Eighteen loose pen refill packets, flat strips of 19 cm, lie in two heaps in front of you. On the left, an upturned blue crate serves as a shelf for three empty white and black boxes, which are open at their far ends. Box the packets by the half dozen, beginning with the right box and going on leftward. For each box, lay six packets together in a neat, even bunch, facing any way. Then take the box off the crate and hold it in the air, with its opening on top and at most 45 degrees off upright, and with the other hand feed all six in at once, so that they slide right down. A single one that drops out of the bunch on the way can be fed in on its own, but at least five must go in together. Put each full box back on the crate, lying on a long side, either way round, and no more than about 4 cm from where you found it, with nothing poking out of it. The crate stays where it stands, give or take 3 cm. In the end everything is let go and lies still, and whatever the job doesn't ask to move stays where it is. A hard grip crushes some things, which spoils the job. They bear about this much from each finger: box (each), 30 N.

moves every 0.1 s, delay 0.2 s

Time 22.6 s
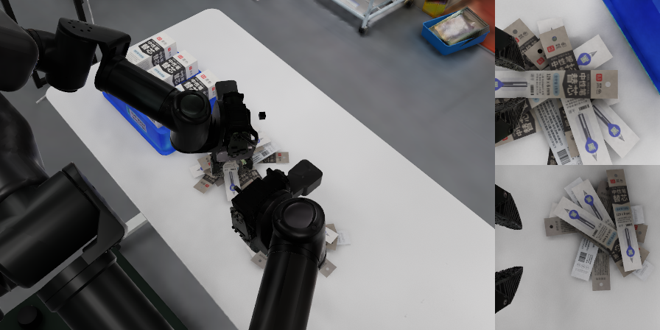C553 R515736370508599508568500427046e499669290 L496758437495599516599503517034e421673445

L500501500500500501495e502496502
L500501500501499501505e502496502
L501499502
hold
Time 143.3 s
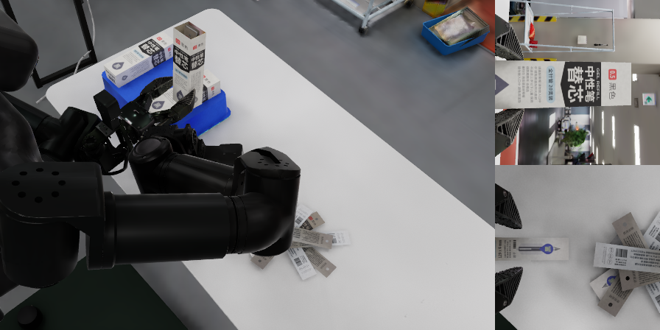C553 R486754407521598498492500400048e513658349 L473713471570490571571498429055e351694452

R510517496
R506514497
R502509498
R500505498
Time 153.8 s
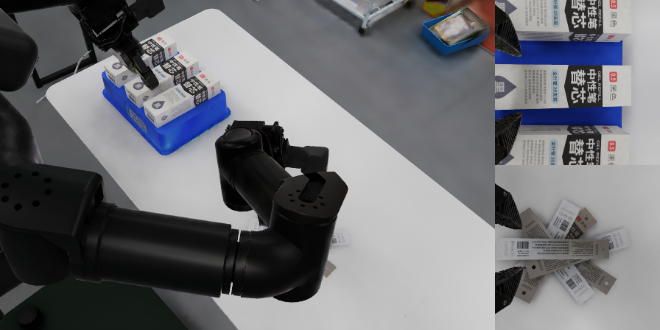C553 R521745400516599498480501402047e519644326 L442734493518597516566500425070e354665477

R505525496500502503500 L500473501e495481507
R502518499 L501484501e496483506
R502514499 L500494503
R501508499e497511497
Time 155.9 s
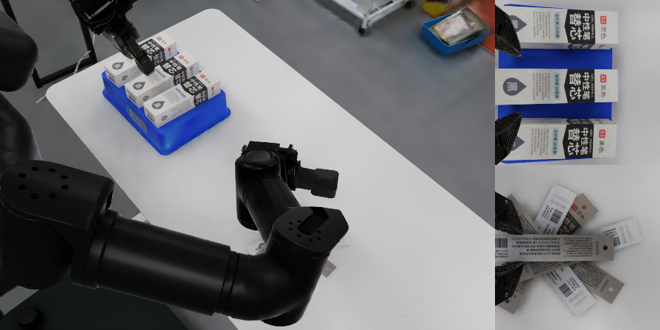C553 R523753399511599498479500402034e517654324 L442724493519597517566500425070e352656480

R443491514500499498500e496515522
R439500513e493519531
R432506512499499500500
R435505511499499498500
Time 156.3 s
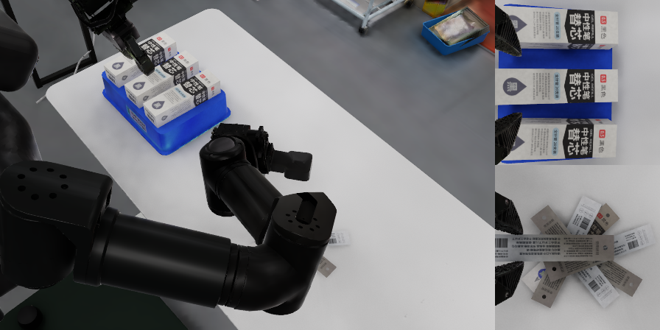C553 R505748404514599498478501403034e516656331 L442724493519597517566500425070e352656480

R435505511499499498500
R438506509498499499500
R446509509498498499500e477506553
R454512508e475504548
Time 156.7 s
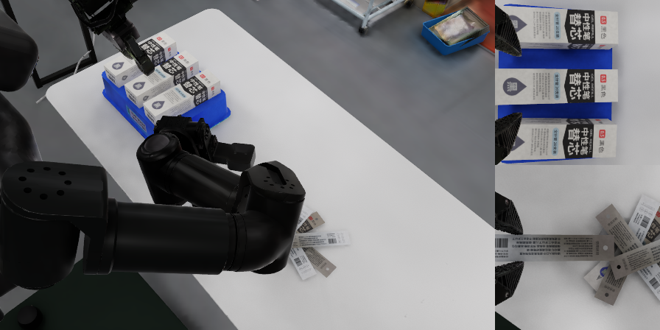C553 R481749409518598496477500403034e510662349 L442724493519597517566500425070e352656480

R475517506500499498500
R488524503
R496524498
R497519498
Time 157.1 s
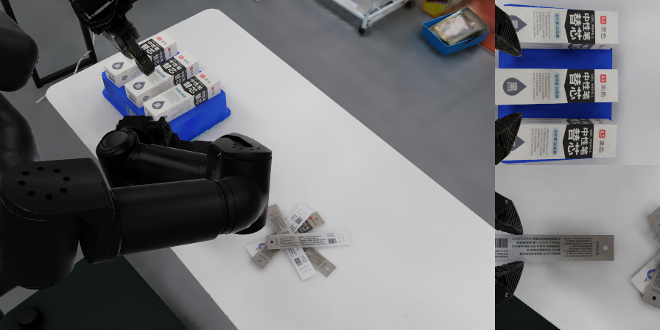C553 R469756412519598496478500402034e503665362 L442724493519597517566500425070e352656480

R499511499
R499506499
R499502500500500500514e499497504
R499501500500500500513e500496505
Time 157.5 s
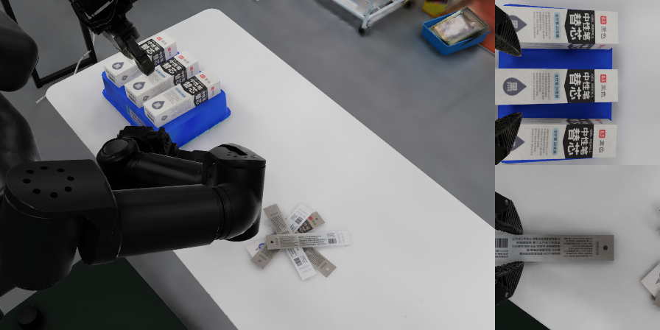C553 R468761411519598495478500402034e501669362 L442724493519597517566500425070e352656480

R500499501500500499510
hold
hold
hold
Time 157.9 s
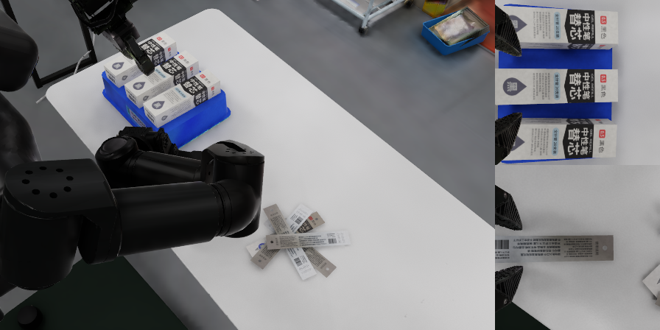C553 R468761411519598495478500402045e501668363 L442724493519597517566500425070e352656480

hold
hold
hold
hold
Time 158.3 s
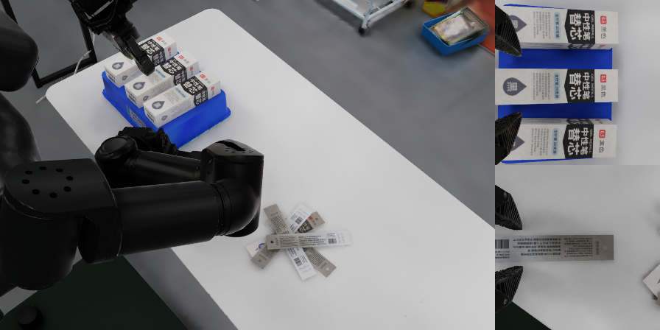C553 R468761411519598495478500402045e501667363 L442724493519597517566500425070e352656480

R501488500
R503476499500499500500
R523471495501495500500
R543474490501493500500
R558480485500493500500
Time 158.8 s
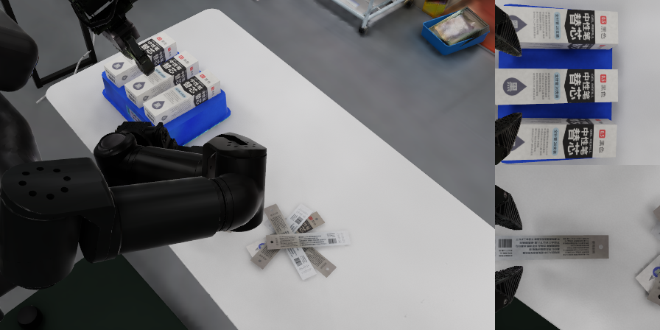C553 R470754410519598496482499402045e505662359 L442724493519597517566500425070e352656480

R561484484500492500500
R564486483501492499500
R564487483501492499500
R561488482500493499500
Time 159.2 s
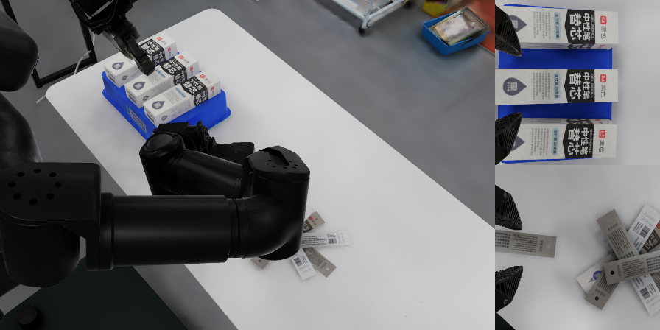C553 R494748404520598499494500400045e516650341 L442724493519597517566500425070e352656480

R562487483500494499500
R556489485500494499500
R551490486500495499500
R541492489500496499500e498495475
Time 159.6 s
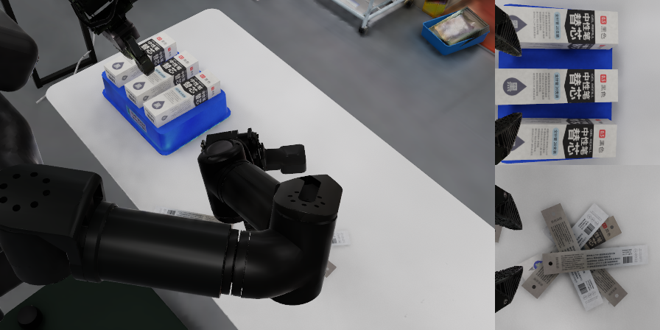C553 R516744397520598501505500400045e520641323 L442724493519597517566500425070e352656480

R535493491501497499500e498498480
R518497495
R507498498
hold
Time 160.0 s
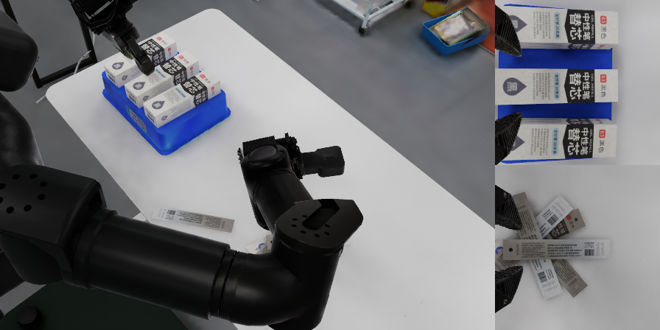C553 R529741393521598502510500400045e519639315 L442724493519597517566500425070e352656480

hold
R508508501500500501500
R515516502501500503500
R522525501501500505500
R525530500501500505500
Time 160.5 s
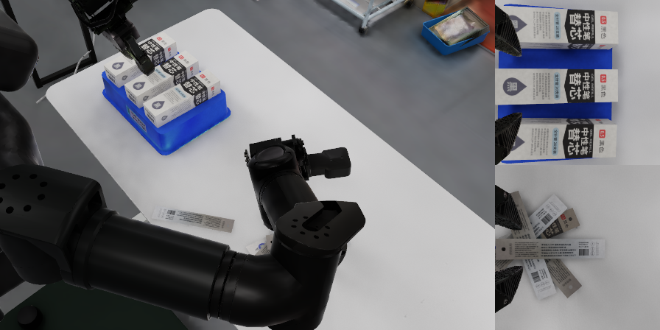C553 R532744394519598504511502401045e519639316 L442724493519597517566500425070e352656480

R523530499500501503500
R516528497500501503500
R507523498e498516506
R504518497e498515503
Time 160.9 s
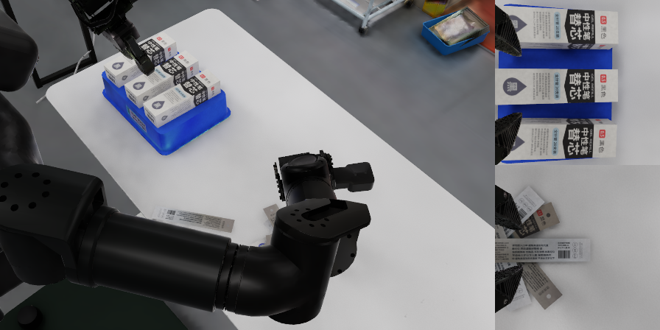C553 R541754395513599506511505401045e519642320 L442724493519597517566500425070e352656480

R499512500
R499506500
R499502500500500500482
R499501500500500500482
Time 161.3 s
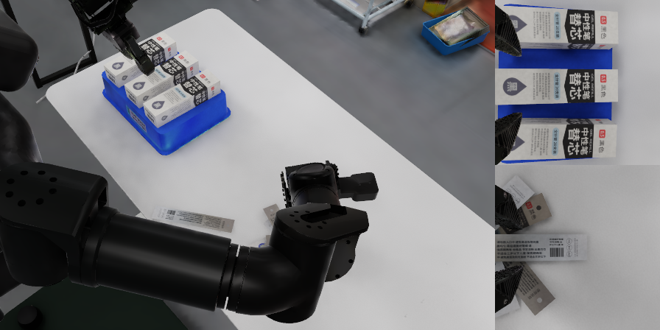C553 R542759395513599505510504401045e519646321 L442724493519597517566500425070e352656480

R499501500500500500486
R499501500500500500495
R499501500500500500495
R499501500500500500495
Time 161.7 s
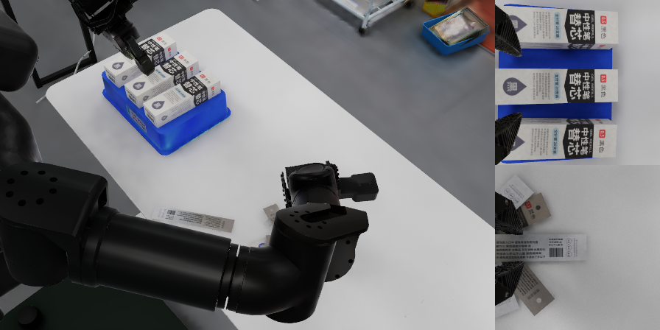C553 R542759395513599505510504401034e519646321 L442724493519597517566500425070e352656480

R499501499500500500505
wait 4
R498487500
R498475500499501500500
R479472509500504498500
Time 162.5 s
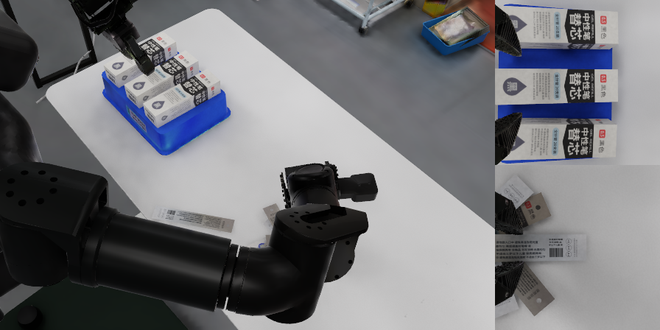C553 R541759394512599504510503401034e519646321 L442724493519597517566500425070e352656480

R459478515501507497500
R437491517500507499500
R433499516499507499500e496524515
R429503517499506499500e495530524
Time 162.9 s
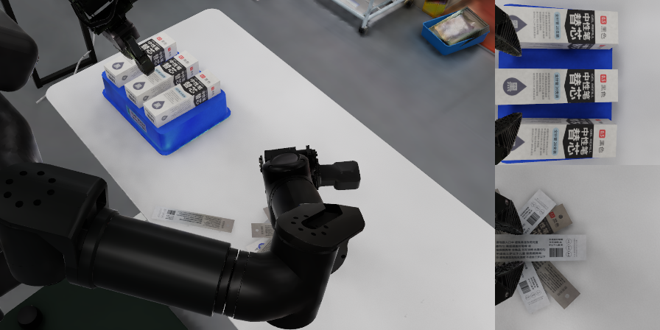C553 R528751397516599502499502400034e518646321 L442724493519597517566500425070e352656480

R428504516500507500500
R430503516500507499500
R432504514499507499500
R438505512499506500500
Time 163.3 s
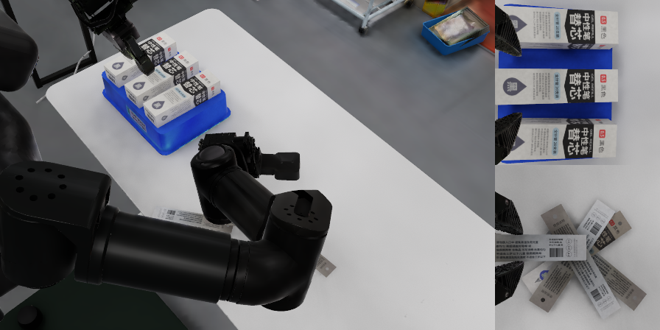C553 R502751404520598499488501401034e516656333 L442724493519597517566500425070e352656480

R445505511499505499500
R459510508499504499500e481509545
R470517506499503499500e483507535
R490516504
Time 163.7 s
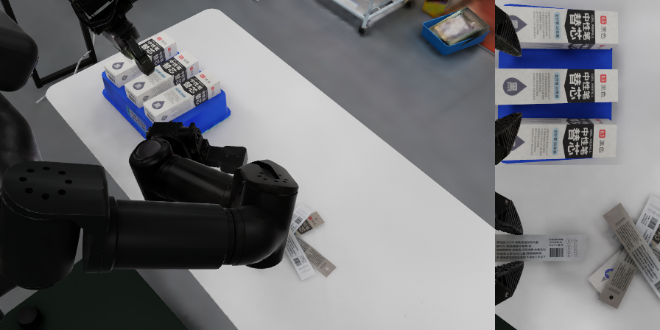C553 R479754408519598496479500402034e509664350 L442724493519597517566500425070e352656480

R497516502
R502512499
R501506499
R501502500500500500514e501494504
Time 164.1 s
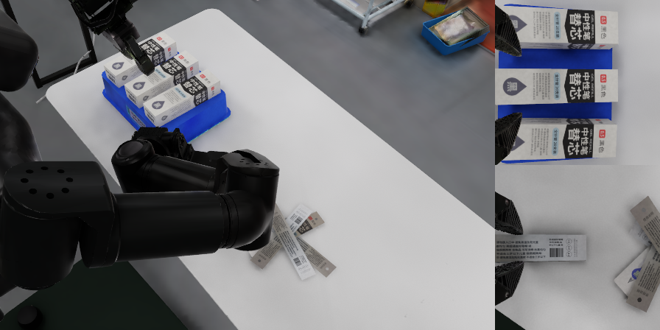C553 R477760409521598495478500403034e506666357 L442724493519597517566500425070e352656480

R501500500500500500513e502493505
R503497502500499499510
R502498502
R501499501
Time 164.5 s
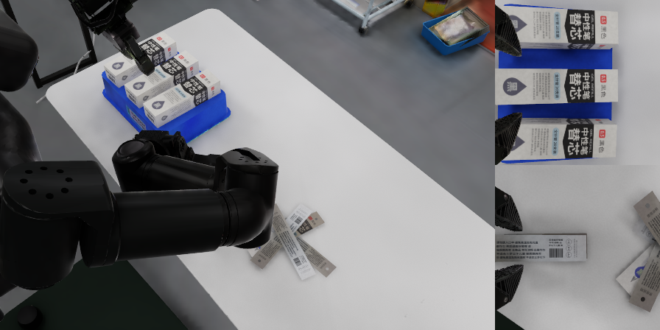C553 R477760409521598495478500403045e506666357 L442724493519597517566500425070e352656480

R502499501
R502499501
hold
hold
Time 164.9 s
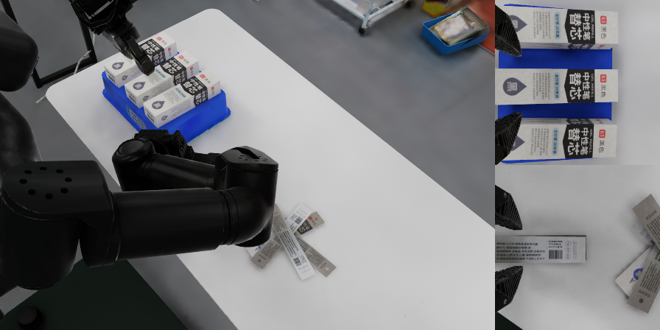C553 R477760409521598495478500402045e506665358 L442724493519597517566500425070e352656480

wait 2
R501489500500502500500
R502477500500503500500
R520471500501513500500
R540472499501522500500
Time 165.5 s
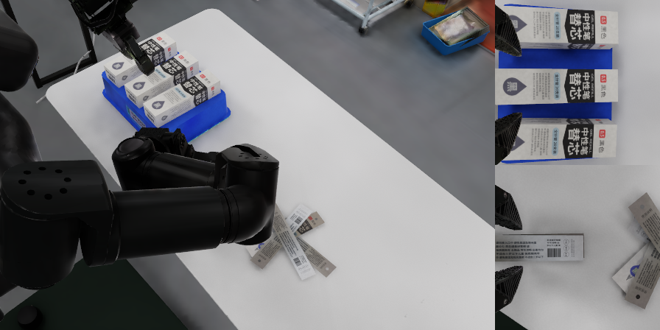C553 R477756409521598494476499403045e507663357 L442724493519597517566500425070e352656480

R554478498501528500500
R559483498502531500500
R560486496502531500500
R557487495501530500500
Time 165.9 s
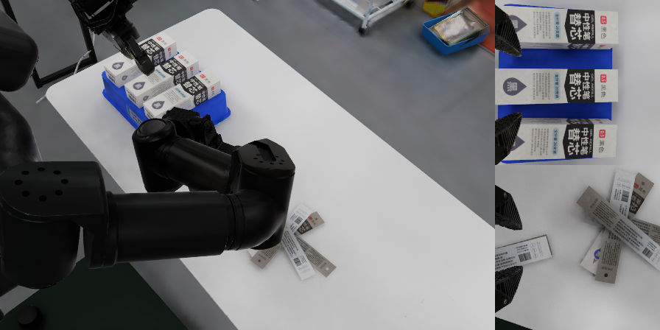C553 R496747407518598487443500418045e511659352 L442724493519597517566500425070e352656480

R551489496500527500500
R546490497501524500500
R537492497501519500500
R531493496500516501500
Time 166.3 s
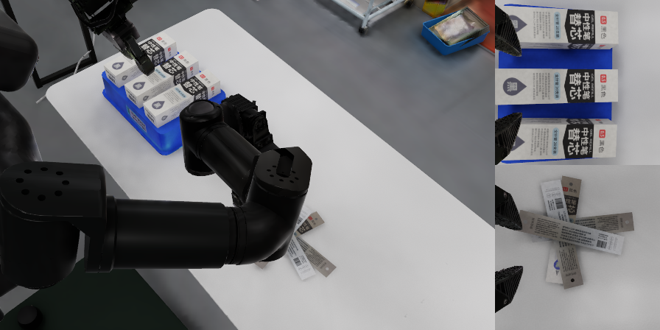C553 R517743405512598482417500445045e513658348 L442724493519597517566500425070e352656480

R516497498500509501500
R507498501501503500500
hold
hold
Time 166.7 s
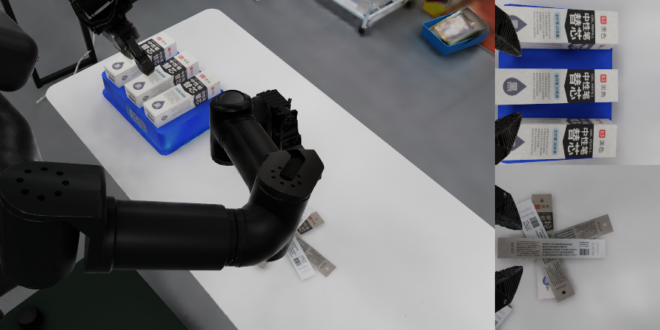C553 R525741404509598481410500457045e513657347 L442724493519597517566500425070e352656480

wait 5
R504508490501501501500
R509516481501501502500
R513525469502501504500
R514529465503501505500
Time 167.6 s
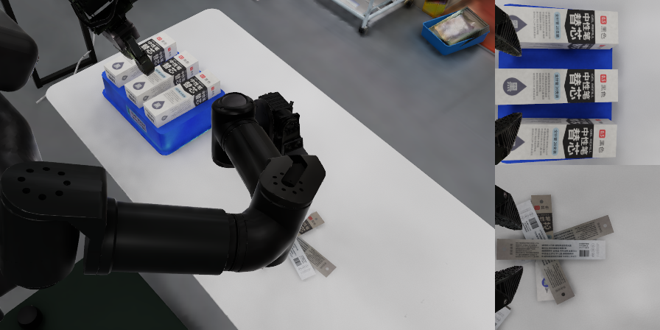C553 R527744401508598483410500457045e514659342 L442724493519597517566500425070e352656480

R511530467502502504500
R507528475501501503500
R502523486e491518486
R501519491e491518493
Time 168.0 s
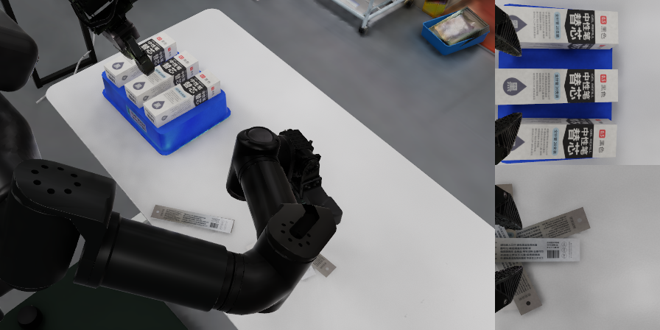C553 R532755390503599486410497457045e513665330 L442724493519597517566500425070e352656480

R497514496
R498507499
R500501501500501500483
R500500501500500500483
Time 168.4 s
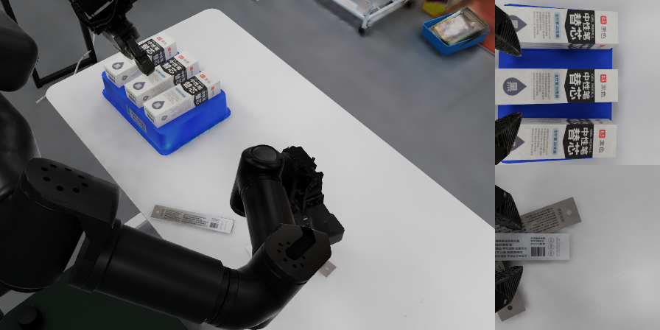C553 R532760387502599486410496457045e511669327 L442724493519597517566500425070e352656480

R501500500500500500486
R501500500500500500494
R500500499500501500495
R500500500500500500495
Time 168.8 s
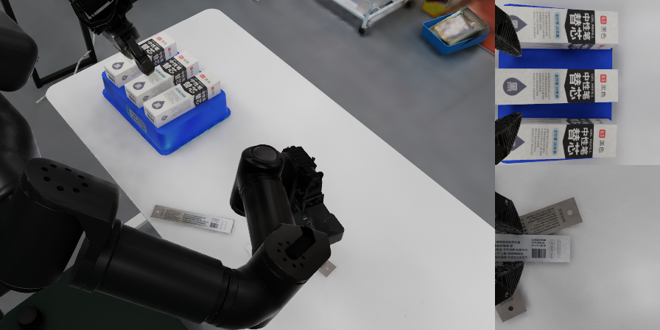C553 R532760388502599486410496457034e510669327 L442724493519597517566500425070e352656480

R500500500500500500505
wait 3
R499487500500498500500
R498474501500496500500
R479474511500485498500
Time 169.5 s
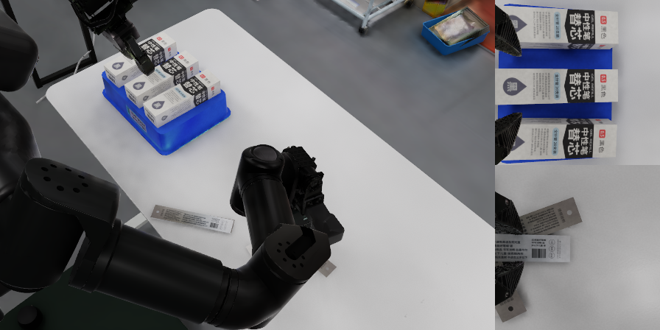C553 R531759387502599486410495457034e511668327 L442724493519597517566500425070e352656480

R459481519500476497500
R440493523499470498500
R438499525500468498500
R435502524499467498500
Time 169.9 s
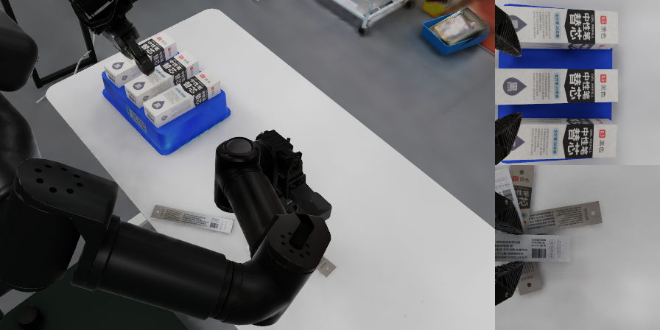C553 R519751393510599487425499434034e513665329 L442724493519597517566500425070e352656480

R437502523499468498500e499491539
R443502521499471498500e498489542
R452500520499474497500
R463508515500481497500
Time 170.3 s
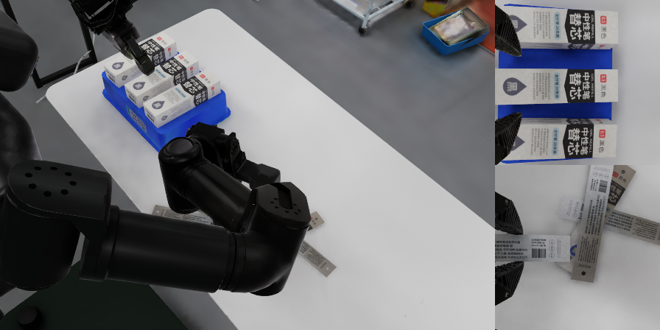C553 R494752403516598492460500408034e512664341 L442724493519597517566500425070e352656480

R472515510500486498500
R486519503499493499500e494502515
R495518500e496501509
R502509500
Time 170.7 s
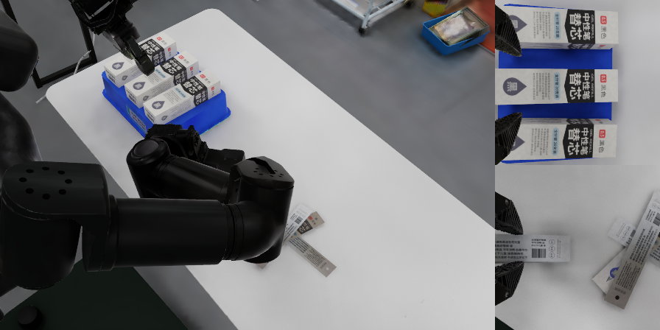C553 R482757408520598496479500402034e509664351 L442724493519597517566500425070e352656480

R501504500
R499502499500500501514
R498501499500500501513
R499500499500500500510e501496504
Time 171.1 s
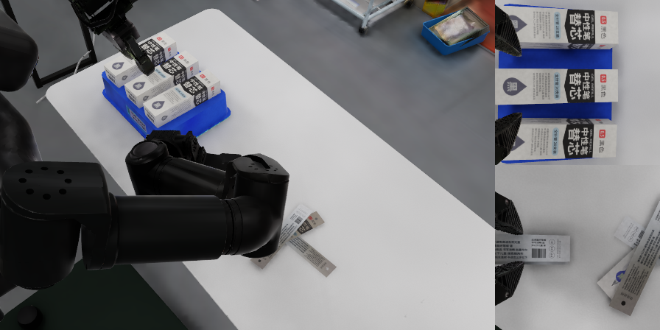C553 R483759408521598496479500402035e509664352 L442724493519597517566500425070e352656480

Re500496505
hold
hold
hold
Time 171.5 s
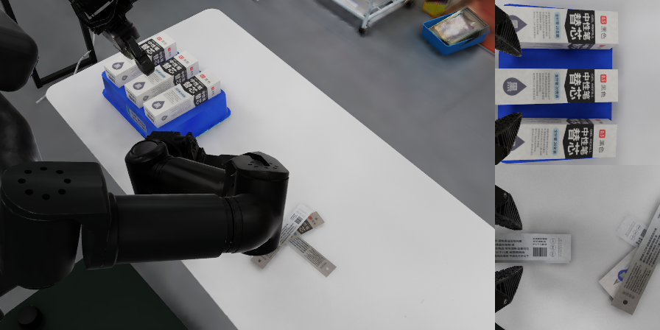C553 R482759408521598496479500402045e509663353 L442724493519597517566500425070e352656480

hold
hold
hold
hold
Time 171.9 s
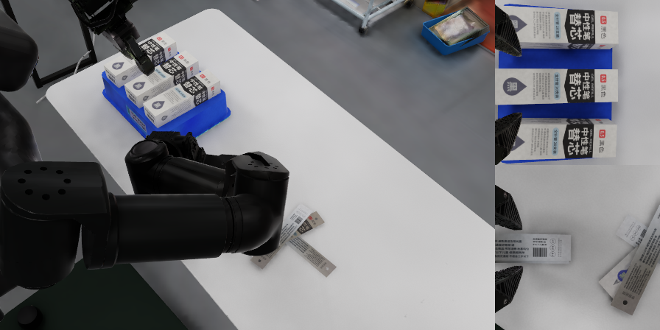C553 R482759408520598496479500402045e509663353 L442724493519597517566500425070e352656480

R501489500500498500500
R502478500500496500500
R518473493500484500500
R533473485500473500500
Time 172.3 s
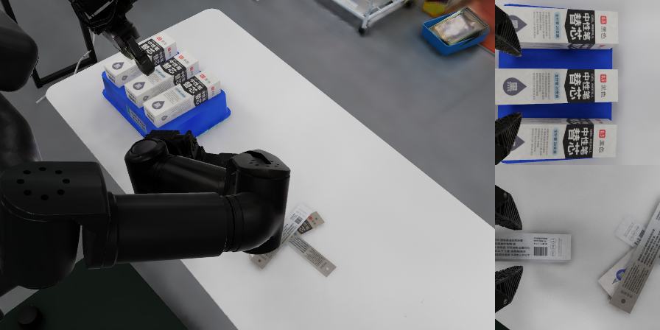C553 R482755408520598496482500402045e512658349 L442724493519597517566500425070e352656480

R548478479500468499500
R550484479501465499500
R550487477500467498500
R550488476500468498500
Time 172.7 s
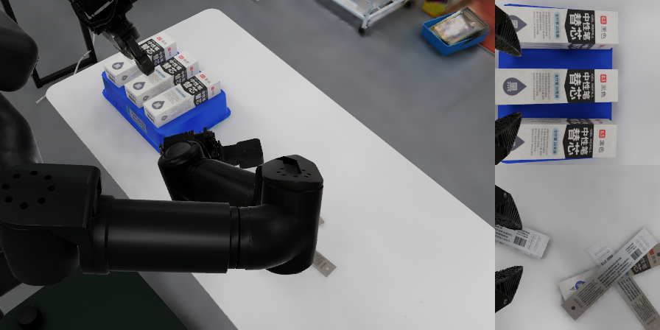C553 R495748401518598506529501404045e519643333 L442724493519597517566500425070e352656480

R546489480500472499500
R543490481499476498500
R535491486500480498500
R530492488500484499500e497495483
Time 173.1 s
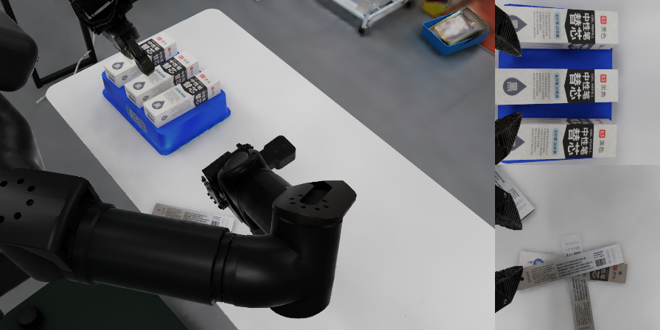C553 R511744393515598514567500426045e519632316 L442724493519597517566500425070e352656480

R518495493500492499500e498500490
R508498500
hold
hold
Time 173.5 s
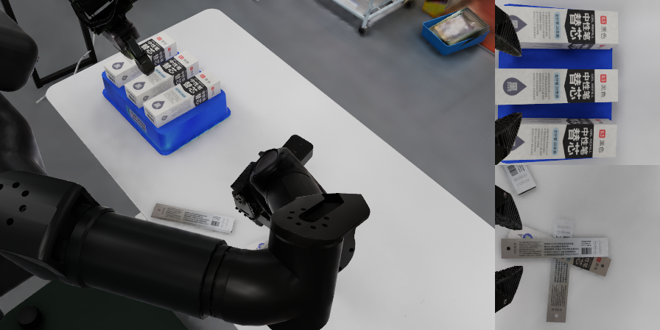C553 R519742390514598516577500436045e519629312 L442724493519597517566500425070e352656480

hold
R506506506
R511511512
R519517520
R522522525
R522523524
